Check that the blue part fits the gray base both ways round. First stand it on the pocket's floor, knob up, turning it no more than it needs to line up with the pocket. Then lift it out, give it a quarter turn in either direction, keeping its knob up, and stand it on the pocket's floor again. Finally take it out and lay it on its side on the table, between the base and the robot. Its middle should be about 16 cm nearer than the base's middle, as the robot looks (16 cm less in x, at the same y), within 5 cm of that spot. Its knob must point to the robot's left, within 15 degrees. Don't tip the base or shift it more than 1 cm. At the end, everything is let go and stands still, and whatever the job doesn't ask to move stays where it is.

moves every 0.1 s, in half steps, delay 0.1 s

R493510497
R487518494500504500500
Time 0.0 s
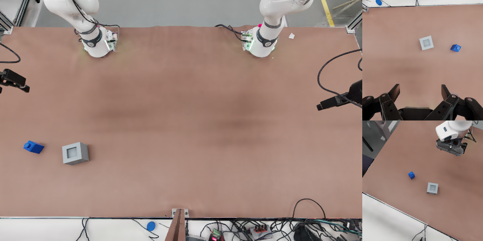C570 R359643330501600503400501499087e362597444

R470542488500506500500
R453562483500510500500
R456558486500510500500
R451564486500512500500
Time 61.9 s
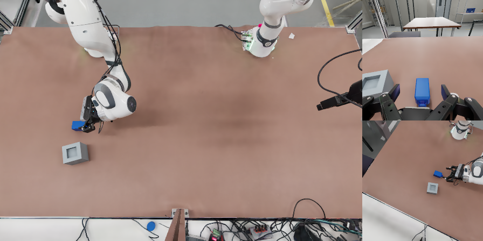C570 R365733336413550501500499600087e400618423

hold
hold
hold
hold
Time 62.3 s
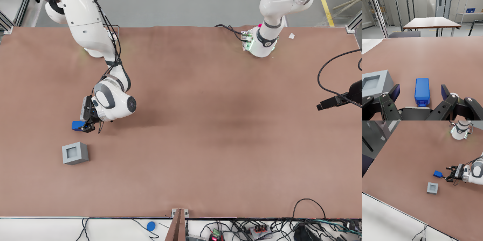C570 R365733336413550501501499600087e400618423

hold
hold
hold
hold
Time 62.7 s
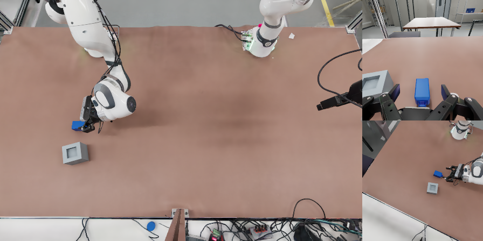C570 R365733336413550501501499600087e400618423

done
